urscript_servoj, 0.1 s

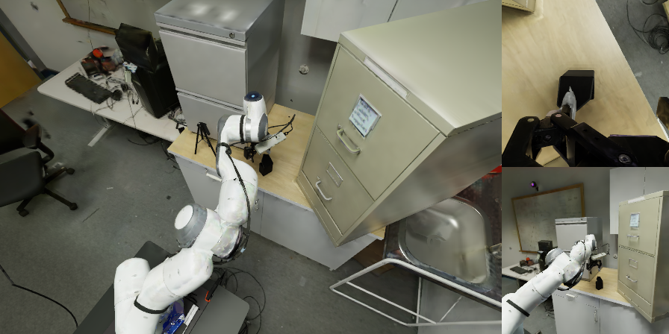R joints 139 -57 -108 -69 -59 90 -42, 727 -47 189, 2 -10 -99, -89 45 -6, 82. Camera 108 -350 1098, 49 28 -82, 50 -87 0
servoj([2.4189, -0.9863, -1.8824, -1.1987, -1.0354, 1.5695, -0.7276])
rq_move(0)

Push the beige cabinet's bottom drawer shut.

servoj([2.3350, -0.9459, -1.8472, -1.3276, -1.0147, 1.5824, -0.6873])
